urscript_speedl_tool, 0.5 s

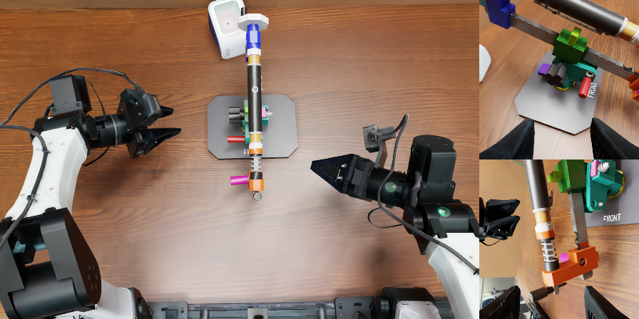R 151 706 214, -84 39 38, 47 88 11, 45. L -134 727 316, 84 42 34, 36 2 -93, 40. Camera 896, 0 95 31, 100 0 0

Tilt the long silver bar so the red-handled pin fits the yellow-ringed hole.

speedl(in_tool([0.000, 0.002, -0.001, -0.01, 0.00, 0.01]), a=5) # right
rq_move(136) # right
speedl(in_tool([0.000, 0.000, 0.000, 0.00, 0.00, 0.00]), a=5) # left
rq_move(150) # left
